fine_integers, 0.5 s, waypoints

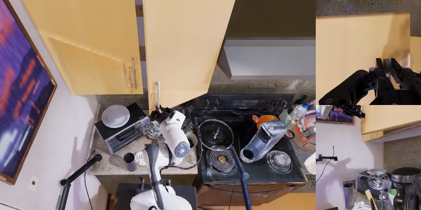R 385 -29 672, 89 27 -37, -29 96 -1, 13. Camera -254 -26 1528, 61 0 -79, 0 -100 0
38531,-2897,67245,-2960,19337,1905,1258

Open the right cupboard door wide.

31431,-8949,67367,-4766,19691,2992,36
